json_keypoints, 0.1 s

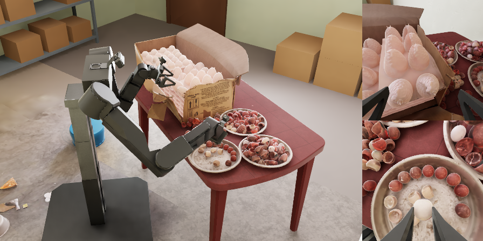R 543 -121 97, 29 40 -87, 67 -73 -11, 25. L 360 240 264, 93 1 -37, 0 -100 -1, 99. Camera 172 -1542 1217, 11 82 -56, 99 -13 0
{"right": {"points": [507.6, -169.1, 201.7, 527.5, -105.0, 99.7, 557.7, -137.7, 94.9]}, "left": {"points": [248.4, 238.8, 308.7, 360.0, 180.0, 263.6, 359.5, 299.4, 264.5]}}

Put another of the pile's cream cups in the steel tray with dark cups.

{"right": {"points": [506.3, -173.0, 178.1, 524.1, -113.2, 73.7, 550.9, -142.5, 69.1]}}
